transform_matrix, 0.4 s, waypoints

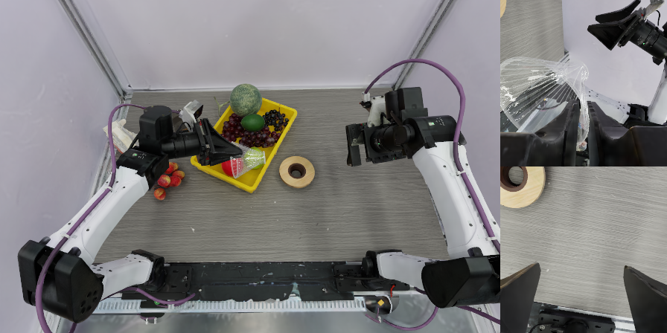R 271 -277 225, 49 10 -87, 18 -98 -1, 80. L 260 64 288, 33 -90 -27, 2 -28 96, 5. Camera -113 15 853, 50 2 -87, 0 -100 -3
right matrix: 0.853 0.182 0.489 0.271 0.155 -0.983 0.096 -0.277 0.498 -0.006 -0.867 0.225; gripper: 0.080
left matrix: 0.942 0.018 0.335 0.260 0.326 -0.280 -0.903 0.064 0.078 0.960 -0.269 0.288; gripper: 0.005

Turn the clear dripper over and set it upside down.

right matrix: 0.692 0.256 0.675 0.319 -0.121 -0.880 0.459 -0.198 0.711 -0.399 -0.578 0.238
left matrix: 0.942 0.022 0.335 0.261 0.328 -0.279 -0.903 0.065 0.074 0.960 -0.270 0.288; gripper: 0.000
